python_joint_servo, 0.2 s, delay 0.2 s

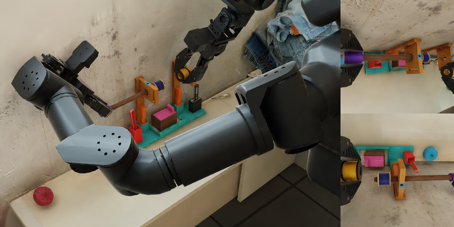R joints -95 -20 82 -112 -74 85 -7, 475 46 217, 48 19 -86, 88 0 48, 36. L joints -57 62 -47 -78 18 6 -82, 518 297 190, 13 -61 -78, -99 -1 -16, 23. Camera -318 775 904, 60 -51 -61, -65 -76 0
right.servo_j([-1.651, -0.347, 1.432, -1.950, -1.296, 1.488, -0.130])
right.gripper.move(0.036)
left.servo_j([-0.996, 1.077, -0.815, -1.367, 0.318, 0.108, -1.425])
left.gripper.move(0.023)

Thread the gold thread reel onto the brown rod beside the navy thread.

right.servo_j([-1.741, -0.303, 1.611, -1.848, -1.233, 1.338, -0.046])
right.gripper.move(0.016)
left.gripper.move(0.002)
